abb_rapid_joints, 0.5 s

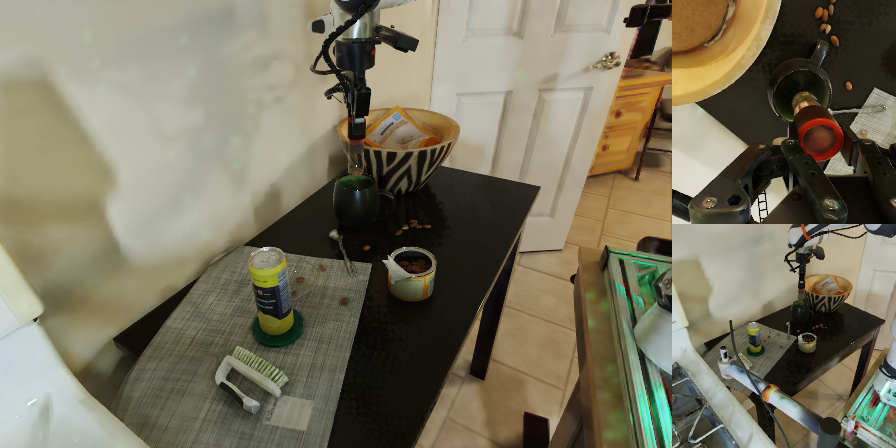R joints -5 16 -13 -106 5 123 -56, 598 -179 238, 0 0 -100, -58 82 0, 39. Camera 281 588 537, 37 -75 -54, -91 -41 -4
MoveAbsJ [-5.1,15.8,-12.6,-106.2,4.6,122.7,-55.7], vmax, fine, tool0;
g_MoveTo 38.9;

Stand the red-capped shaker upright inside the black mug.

MoveAbsJ [-4.9,19.1,-12.5,-108.8,5.6,128.1,-56.2], vmax, fine, tool0;
g_MoveTo 16.0;
